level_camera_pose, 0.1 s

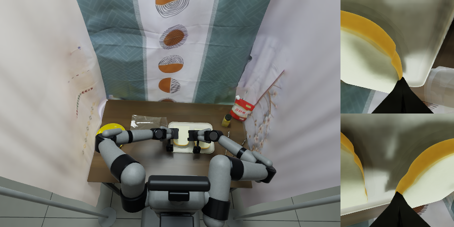R 148 1136 538, -33 85 41, -94 -30 -15, 0. L 35 1136 550, 22 87 44, -97 19 11, 0. Camera 1186, 1 85 53, 100 -1 0
R537784385467585541406470485000 L509784388522587544403519511000

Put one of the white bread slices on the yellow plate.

R532775388465584541406469485000 L505775391522588543402519510000
